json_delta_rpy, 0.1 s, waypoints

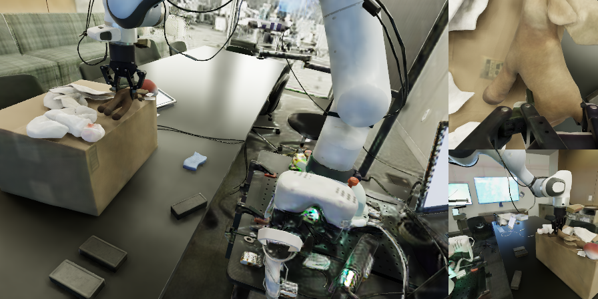R 678 -7 336, -1 3 -100, -96 -28 0, 43. Camera 172 652 666, 18 -83 -53, -94 -30 15

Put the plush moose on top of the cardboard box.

{"arm": {"position": {"x": 4.1, "y": -2.9, "z": 3.1}, "rotation": {"roll": -1.6, "pitch": -0.5, "yaw": 1.2}, "grip": 0.03}}
